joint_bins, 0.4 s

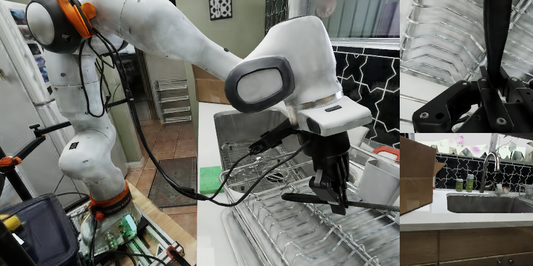R joints -35 6 -31 -118 -9 141 32, 249 -594 366, -1 -34 -94, 100 -3 0, 16. Camera -113 -626 683, 60 67 -44, 70 -70 -11

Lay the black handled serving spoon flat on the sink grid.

143 116 139 154 127 78 138 0
